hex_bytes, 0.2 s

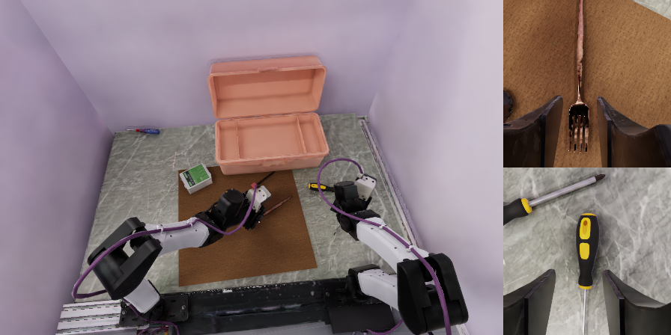R 316 887 410, 38 66 64, 86 0 -52, 45. L 7 868 385, 68 53 50, 59 0 -81, 33. Camera 946, -2 84 55, 100 2 0

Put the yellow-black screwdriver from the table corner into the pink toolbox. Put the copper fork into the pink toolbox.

8018608F37B47EE8297B97D280087A8008008009E2
